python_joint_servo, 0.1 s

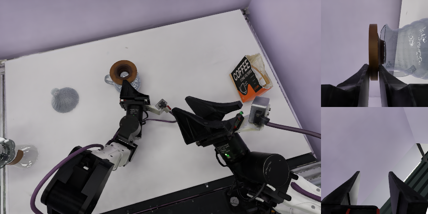R joints 46 52 30 40 23 29, 269 -94 354, 88 36 32, -48 68 56, 56. L joints -41 130 57 71 -24 90, 473 35 111, 96 -29 -1, -1 0 -100, 13. Camera 138 -3 781, 31 -8 -95, -25 -97 0
right.servo_j([0.801, 0.905, 0.531, 0.700, 0.399, 0.502])
right.gripper.move(0.056)
left.servo_j([-0.717, 2.266, 1.002, 1.246, -0.418, 1.563])
left.gripper.move(0.013)

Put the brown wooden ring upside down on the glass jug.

left.servo_j([-0.717, 2.283, 1.003, 1.263, -0.416, 1.561])
left.gripper.move(0.000)
